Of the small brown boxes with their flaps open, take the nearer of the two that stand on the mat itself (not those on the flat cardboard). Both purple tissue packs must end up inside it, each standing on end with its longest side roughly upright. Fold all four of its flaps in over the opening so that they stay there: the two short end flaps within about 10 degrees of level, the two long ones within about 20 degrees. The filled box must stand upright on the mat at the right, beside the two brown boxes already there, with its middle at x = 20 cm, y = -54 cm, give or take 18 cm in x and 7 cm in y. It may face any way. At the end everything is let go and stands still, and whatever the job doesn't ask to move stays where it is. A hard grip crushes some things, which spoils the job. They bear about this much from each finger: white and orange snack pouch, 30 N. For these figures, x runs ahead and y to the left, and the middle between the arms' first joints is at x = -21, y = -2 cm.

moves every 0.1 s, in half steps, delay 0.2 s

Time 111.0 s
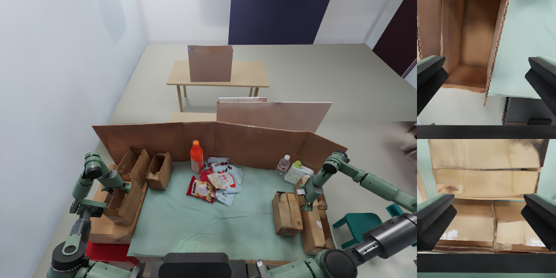C548 R625750361500600500509500600068e683654311 L379746372500600501600500504077e344723344

done
